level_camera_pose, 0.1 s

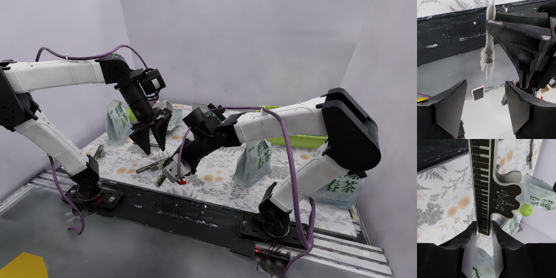R -108 437 504, -72 68 14, -64 -73 24, 19. L -162 371 484, 38 91 -15, 89 -41 -22, 55. Camera 576, 0 57 82, 100 1 0
R473609376428568514436427524019 L459593371538591485589459478055

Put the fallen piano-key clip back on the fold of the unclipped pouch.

R472608376426566513438425523000 L459593371538591484589459478056
